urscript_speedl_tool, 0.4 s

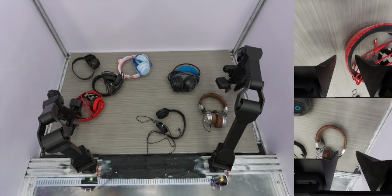R 423 821 524, 0 99 -12, 99 2 16, 45. L -390 925 409, 14 98 16, 19 -18 97, 49. Camera 960, -2 86 51, 100 2 0

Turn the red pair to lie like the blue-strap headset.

speedl(in_tool([0.000, 0.000, 0.000, 0.00, 0.00, 0.00]), a=5) # right
rq_move(122) # right
speedl(in_tool([-0.001, 0.001, 0.014, 0.00, 0.00, 0.00]), a=5) # left
rq_move(112) # left
